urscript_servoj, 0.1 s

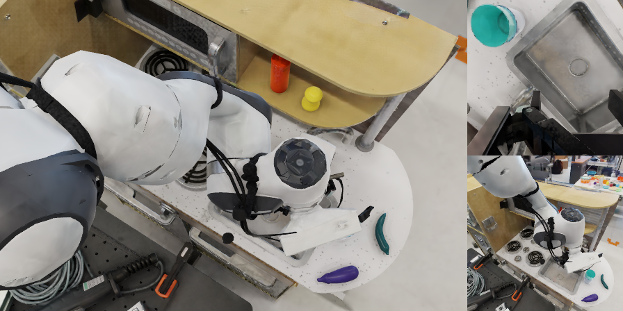R joints 0 46 -19 -114 46 161 -109, 561 -232 136, 13 -3 -99, -78 61 -12, 72. Camera 287 -270 1078, 29 19 -94, 56 -83 0
servoj([-0.0043, 0.7986, -0.3308, -1.9900, 0.8099, 2.8080, -1.9050])
rq_move(45)

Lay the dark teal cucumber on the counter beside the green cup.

servoj([0.0472, 0.7127, -0.3049, -2.1158, 0.8577, 2.8718, -1.8855])
rq_move(42)
